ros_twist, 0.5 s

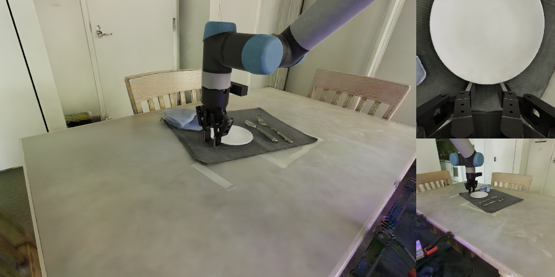R 621 140 26, 0 0 -100, -100 0 0, 34. Camera 207 531 323, 66 -60 -46, -65 -76 6

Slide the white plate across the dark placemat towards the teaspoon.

twist: {linear: {x: 0.000, y: -0.026, z: 0.007}, angular: {x: 0.00, y: 0.00, z: 0.00}}
gripper: {position: 0.034}
